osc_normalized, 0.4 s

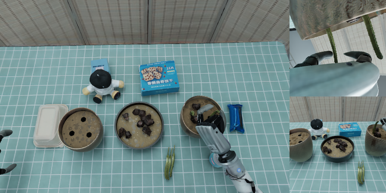R 445 -264 195, 90 -41 -14, 43 84 33, 26, tips 1 104 120, -9 130 143, -13 84 77, -31 89 70, -47 89 61. L 334 414 173, 46 -36 -81, 88 4 48, 96, tips -1 70 144, 10 156 152, 17 85 87, 30 82 75, 47 84 65. Camera 220 -23 861, 39 0 -92, -3 -100 -1

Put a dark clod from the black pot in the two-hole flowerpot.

[-0.017, -0.029, 0.086, 0.000, 0.000, 0.000, 0.37, 0.000, 0.000, 0.000, 0.000, 0.000, 0.000, 0.000, 0.000, 0.000, 0.000, 0.000, 0.000, 0.000, 0.000, 0.000, 0.000, 0.000, 0.000, 0.000, 0.000, 0.000, -0.98, 0.000, 0.000, 0.000, 0.000, 0.000, 0.000, 0.000, 0.000, 0.000, 0.000, 0.000, 0.000, 0.000, 0.000, 0.000]
